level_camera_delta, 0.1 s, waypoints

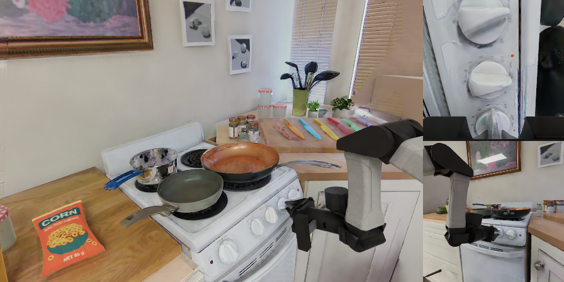R 221 487 676, -70 22 68, -10 -97 21, 16. Camera 438, -2 34 94, 100 7 0

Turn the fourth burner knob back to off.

R499497500460523543484
